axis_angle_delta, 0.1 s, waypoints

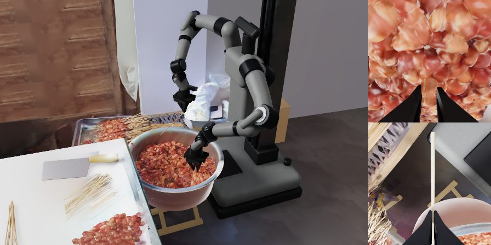R 230 -171 459, 0 0 -100, -66 75 0, 2. L 291 163 349, 0 0 -100, -73 68 0, 16. Camera 825 1505 1601, -28 -78 -56, -94 33 0

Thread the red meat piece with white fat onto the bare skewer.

right position: 0.0 0.0 0.0; rotation: 0.79 0.60 0.15 0.1; gripper: 0.0
left position: 0.3 -0.3 1.7; rotation: -0.12 -0.42 -0.90 0.5; gripper: 1.2
